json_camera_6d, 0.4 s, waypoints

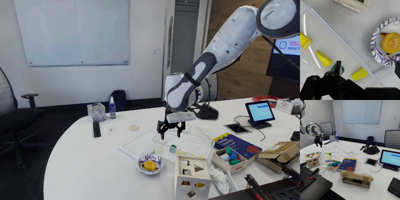R 109 201 891, -2 94 35, -96 8 -26, 87. Camera 681, 3 -94 -35
{"arm": {"position": [0.109, 0.201, 0.891], "rotation": [0.274, 0.345, -0.898, -0.961, 0.079, -0.263], "gripper": 0.087}}

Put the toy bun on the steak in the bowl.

{"arm": {"position": [0.118, 0.197, 0.882], "rotation": [0.299, 0.338, -0.893, -0.954, 0.077, -0.290], "gripper": 0.088}}
